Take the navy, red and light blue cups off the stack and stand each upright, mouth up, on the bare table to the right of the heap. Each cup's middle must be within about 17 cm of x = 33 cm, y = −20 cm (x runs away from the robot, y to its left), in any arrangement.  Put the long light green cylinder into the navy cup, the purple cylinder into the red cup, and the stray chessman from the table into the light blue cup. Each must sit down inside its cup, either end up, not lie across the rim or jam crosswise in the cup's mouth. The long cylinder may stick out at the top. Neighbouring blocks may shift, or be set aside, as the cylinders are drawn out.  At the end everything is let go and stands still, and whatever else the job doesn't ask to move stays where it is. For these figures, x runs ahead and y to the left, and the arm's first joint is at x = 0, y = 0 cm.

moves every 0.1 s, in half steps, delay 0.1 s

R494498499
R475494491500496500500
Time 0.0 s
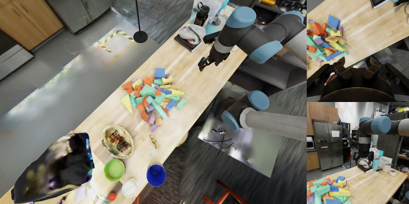C572 R571657350502600498594499535085

R447488480500492500500
R413480464502488502500
R374474441502482502500
R341470411501478504500
R311468375501472504500
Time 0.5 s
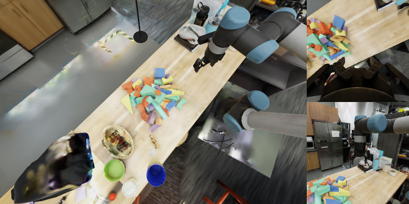C572 R560654345501600499592499540085

R290472334501470506500
R332480358499476504500
R326486323499474506500
R326492282499472506500
R364496319499478504500
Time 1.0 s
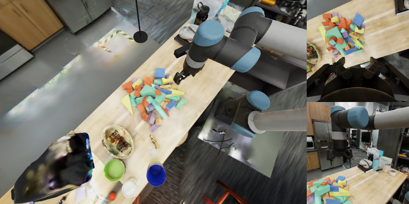C572 R532650323499600499585501553085

R362502272497474504500
R369510231497472504500
R400510277497478504500
R409516236497476504500
R440516302498482502500
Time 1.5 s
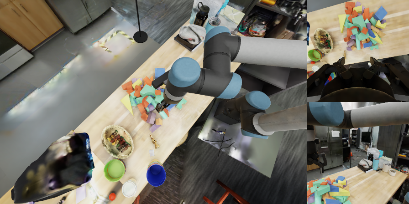C572 R512650289496600498577504563085

R448520265496480501500
R462526237496478501500
R474524284496482501500
R487528268496482501500
R501528277496484501500
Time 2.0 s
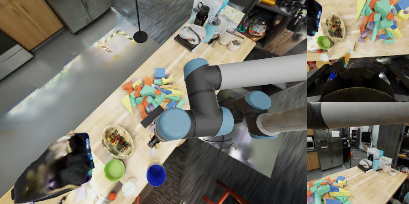C572 R505653255495600496570506571085

R509528290498484502500
R512524329498488502500
R511518382498492500500
R508512430
R505510462
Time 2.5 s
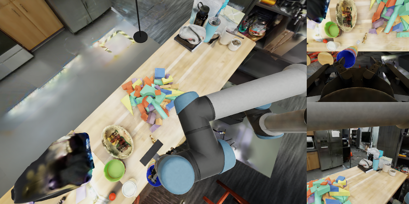C572 R506656229495600495566508575085

R503506482
R502506490
R501504494
R501504496
hold
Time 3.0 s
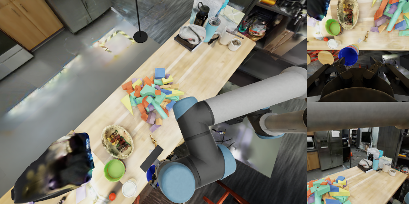C572 R506656227495600494565508575085

hold
hold
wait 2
R502512500500500500460
R503524496500500500460
R505534495500500500460
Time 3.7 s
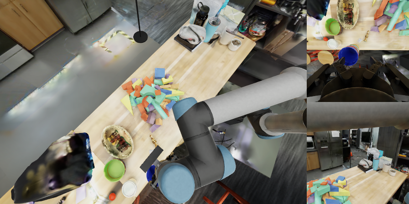C572 R506657227495600494565507575084

R505544493
R505544493500500500460
R503546494500500500461
R503548496500500500472
R502538498500500500472
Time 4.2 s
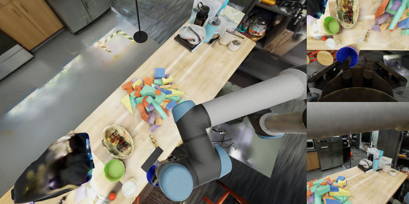C572 R507663226495600494565508575031

R502528500500500500469
R502518500500500500482
R502512500500500500483
R502506500500500500484
hold
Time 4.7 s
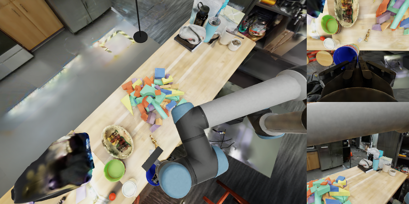C572 R507666226495600494565508575004

hold
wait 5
R502488500
R502476500
R502464500
R500454500
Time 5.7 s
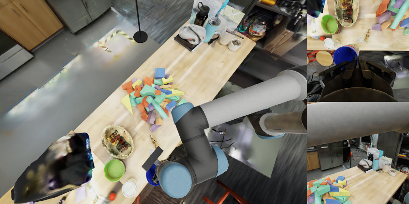C572 R507666226495600494565508575004

R500446500
R500440500
R500446500
R500444500
R500442500
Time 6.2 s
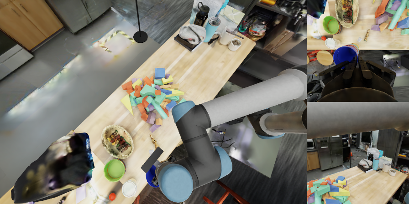C572 R507661226496600494565507575004

R500440500
R500436500
R500434500
R500434500
R500442500
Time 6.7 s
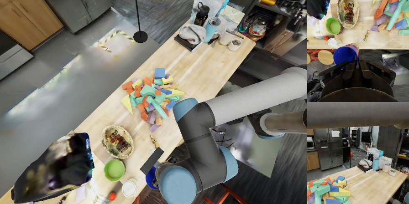C572 R507653226496600494565507575004

R500442500
R502442502
R502440502
R502436502
R502434502
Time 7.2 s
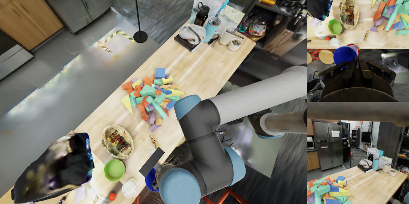C572 R507647226496600494565507575004

R500434500
R500442500
R500442502
R502444502
R502442502
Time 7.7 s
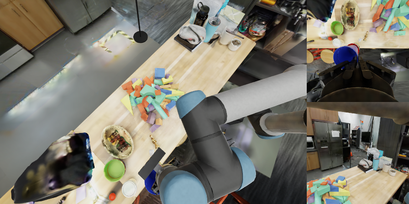C572 R507640226496600494565507575004

R502442502
R500440500
R500440500
R500450500
R500462502
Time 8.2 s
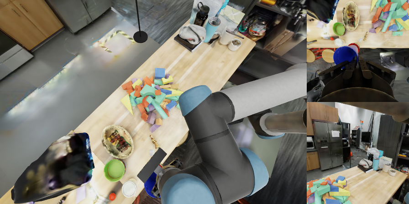C572 R507632226495600494565508575004

R502474502
R502482502
R502486502
R500488502
R500490500
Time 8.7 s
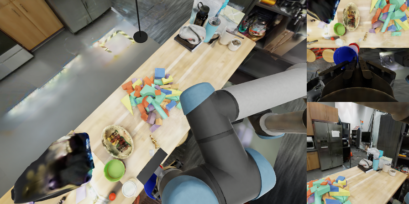C572 R507630226495600494565508575004

R500492500
R500496500
hold
hold
hold
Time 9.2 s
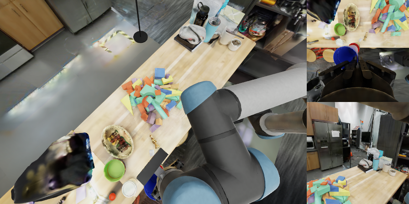C572 R507629226495600494565508575004

hold
R497504508
R489506528502504500496
R475510561502508500496
R461514603500514500496
R449518649500520500496
R443522695500526500496
R443528740500530500496
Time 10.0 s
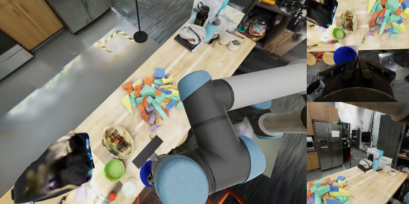C572 R502631239495600495570507571004

R457522695500524500496
R464526725500528500496
R477532756500534500496
R485526711500528500496
R498532750500534500496
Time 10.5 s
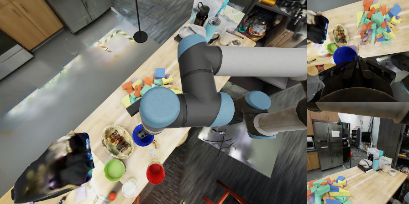C572 R495635270495600496579507561004

R518538784500538502496
R522532731500532502496
R546538768500536502496
R540528696500528502496
R565536737500534500496
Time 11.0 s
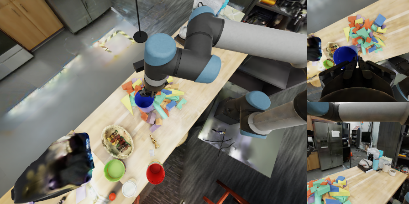C572 R498641311494600497589507544004

R598546771500540500496
R586538723500534500496
R620548751500540500496
R596534682500530502496
R629544708500536502496
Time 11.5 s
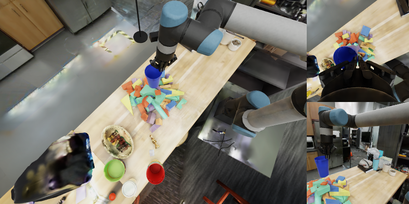C572 R509646344494600498596506529004

R667552725500542502496
R642544682500536502496
R677552692500540500496
R706558689500544500496
R669548646500536500496
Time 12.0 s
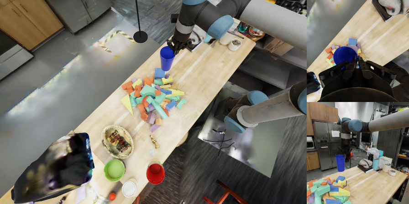C572 R533654377493600500599507508004

R697554647500540502496
R717558636500542502496
R675546602500534502496
R696552596500538502496
R707556582500540500496
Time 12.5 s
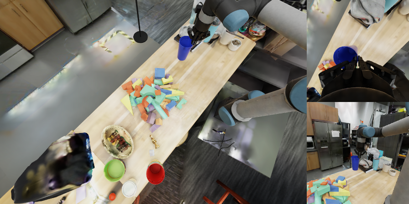C572 R559662397493600501599507489004

R723560572500542500496
R729564559500544500496
R720562543500542500496
R703558526500538502496
R676552513502534502496
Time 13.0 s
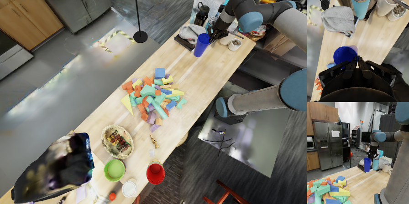C572 R595671408494600502594507466004

R648544504502528502496
R614536498502522500496
R582526496500516500496
R550516495500510500496
R529510497500506500496
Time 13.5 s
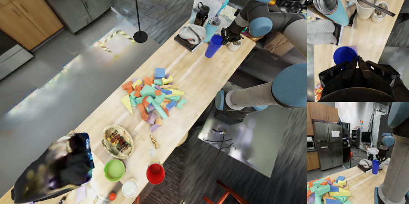C572 R613677409493600503589507455004

R515506497
R507504497
R502502498
hold
hold
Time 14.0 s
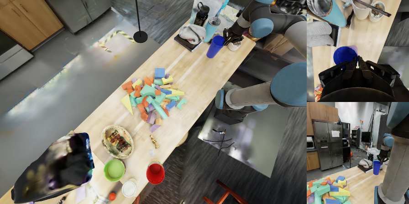C572 R615678408494600503588507454004

hold
R500512498
R500524500
R500534500
R500542500
R500546500
R500550500
R500550500
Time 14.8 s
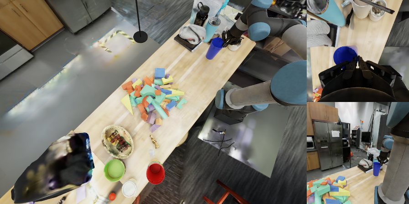C572 R615683408494600504588507454004

R500550500
R500548500
R500546500
R500540500
R500536500
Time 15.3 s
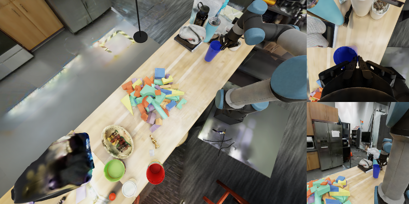C572 R615689408494600504588507454004

R500532500
R500524500500500500516
R500516500500500500516
R500510502500500500516
R498506502500500500516
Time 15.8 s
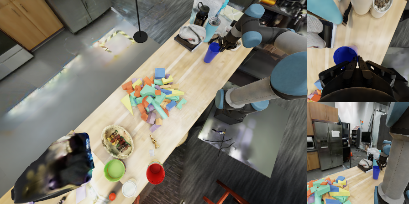C572 R615693408494600504588508454016

R498504502
hold
hold
hold
hold
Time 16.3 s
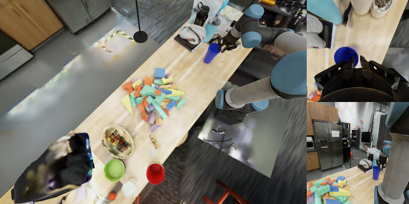C572 R615694408494600504588508453020

hold
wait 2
R502486500500500500510
R502474500500500500510
R502462500500500500510
R502454500500500500510
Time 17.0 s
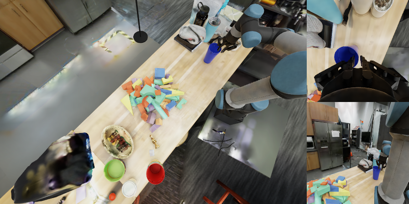C572 R615693408494600504588507454025

R502450500
R502460500
R502470502
R502480502
R502488502
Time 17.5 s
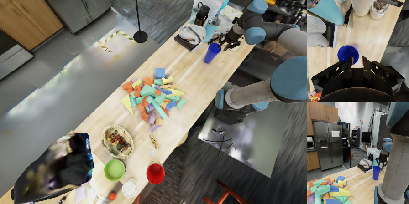C572 R615687408494600503588507453030

R502492502
R502494502
R502494502
R502496500
hold
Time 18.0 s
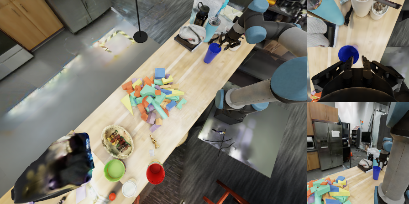C572 R615686408494600503588507454030

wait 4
R494502499
R482498501500496500500
R459496501500492500500
R431490500500486500500
R401486497500480500500
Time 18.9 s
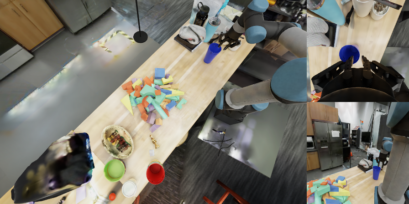C572 R613686408494600504589507455030

R370482491498474500500
R339478481498468500500
R311474468498464500500
R284472449498458500500
R261470427500454500500
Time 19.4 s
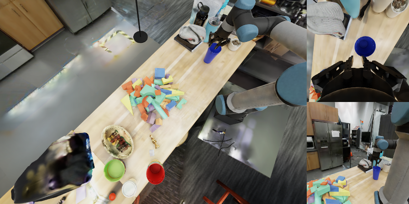C572 R590682406493600502595507469030

R310476436500464500500
R298476413500462500500
R285474386500458500500
R259472349500452500500
R306478372500462500500
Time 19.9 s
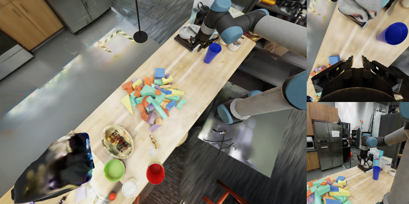C572 R558678393493600501599508491030

R297476340500458500500
R293476307498454498500
R336482339498464498500
R327480298498458498500
R326480260500454500500
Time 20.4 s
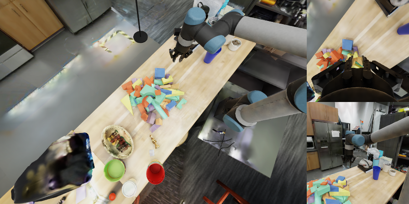C572 R529674369493600499599507512030

R363484299500464500500
R362482258500458500500
R405488316500470500500
R400486273500464500500
R404486229500458500500
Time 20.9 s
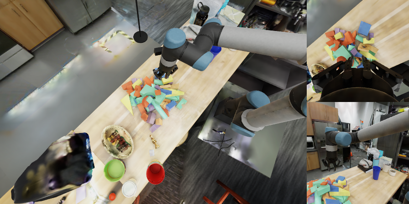C572 R509671337493600498595507532030

R427490274500466500500
R434488234500462498500
R458494302500472498500
R465492262500468498500
R479492230500464500500
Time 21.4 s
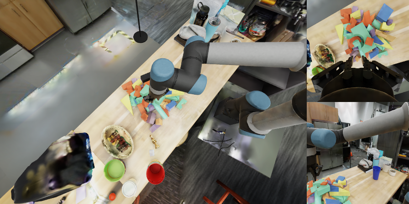C572 R498669302493600497587507548030

R487494278500470500500
R502494252500468500500
R517494243500466500500
R518496296500474498500
R530496286500472498500
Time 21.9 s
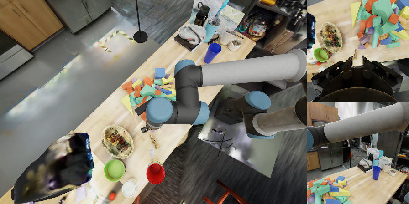C572 R497667265494600496578508563030

R542496290500472498500
R550496289500472500500
R553498304500474500500
R550500334500478500500
R540502377500484500500
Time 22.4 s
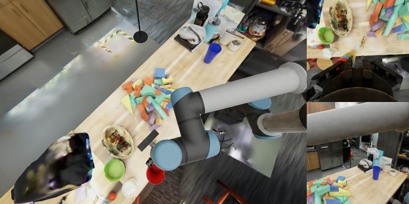C572 R503666238494600495569508572030

R529502420500490500500
R517504452
R509504475
R504504487
R501504492
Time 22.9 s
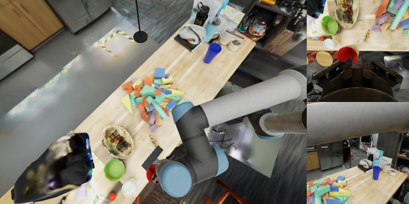C572 R507666226495600494565508575030

R501504494
R501504496
R500504498
hold
hold
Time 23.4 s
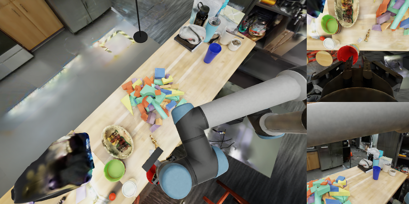C572 R507667226495600495565508576030

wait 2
R500510502
R497524504
R499530504
R499540504500500498487
R499546504500500498487
R499536504500500498487
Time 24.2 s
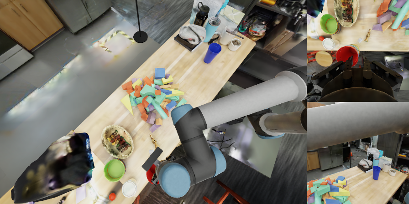C572 R507670226495600494565508576030

R501528504
R502518502500500500482
R502510502500500500483
R502506502500500500483
R502504502
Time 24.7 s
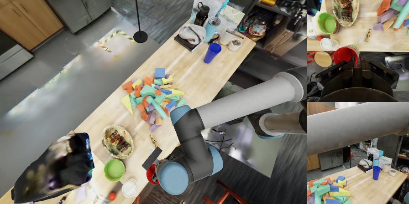C572 R507673226495600495565508576004

R502504502
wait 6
R502488502
R502476502
R502466502
R500454502
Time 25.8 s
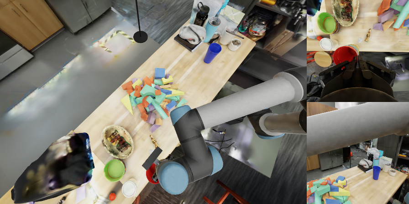C572 R507673226495600495565507576003

R500446502
R498442502
R498448500
R498448500
R498446500
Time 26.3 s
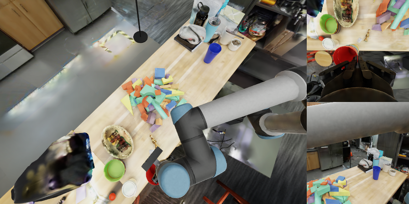C572 R507667226496600495565507576003

R498442500
R500440500
R500438500
R500438500
R500446500
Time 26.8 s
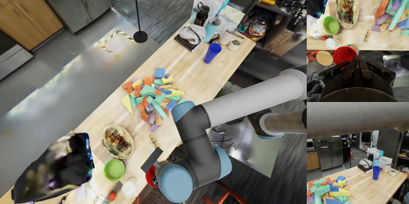C572 R507660226496600495565507576003

R500446500
R500446500
R500442500
R500440500
R500438500
